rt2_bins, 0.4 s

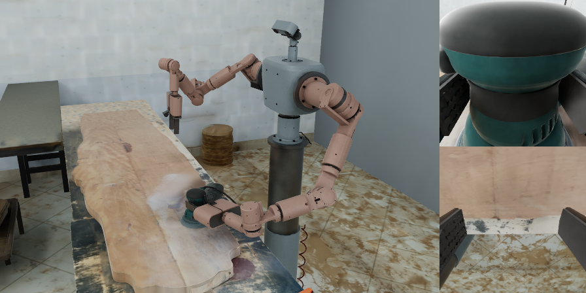R 433 -414 202, 4 1 -100, 1 -100 0, 82. L 522 243 116, 31 -95 -8, -95 -32 0, 65. Camera 949 1673 886, -32 -88 -34, -94 34 0

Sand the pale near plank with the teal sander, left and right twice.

0 128 128 128 128 128 128 1 132 146 128 129 129 136 180
